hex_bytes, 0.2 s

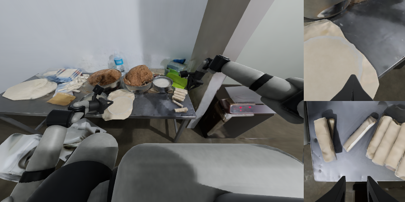R 254 387 493, -26 97 1, 3 -1 100, 22. L -250 406 378, 51 52 68, 80 -1 -60, 0. Base. Camera 565, 0 72 69, 100 0 0

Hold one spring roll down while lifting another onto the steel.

800800800800800800C12800800800800800800FFF882800800
